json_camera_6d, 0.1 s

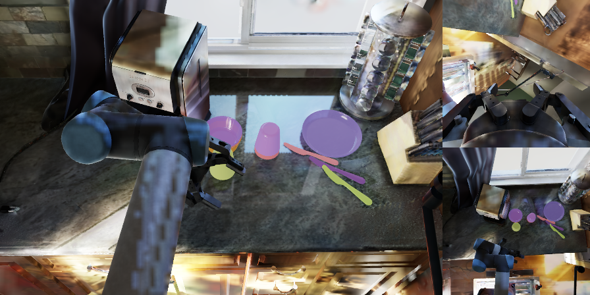R 15 78 758, 85 52 7, 49 -75 -43, 85. Camera 997, 0 -58 -81
{"arm": {"position": [0.015, 0.078, 0.758], "rotation": [0.171, -0.406, 0.898, 0.492, -0.754, -0.435], "gripper": 0.085}}

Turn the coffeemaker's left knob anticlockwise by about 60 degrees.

{"arm": {"position": [0.003, 0.003, 0.788], "rotation": [0.021, -0.189, 0.982, 0.143, -0.971, -0.190], "gripper": 0.085}}
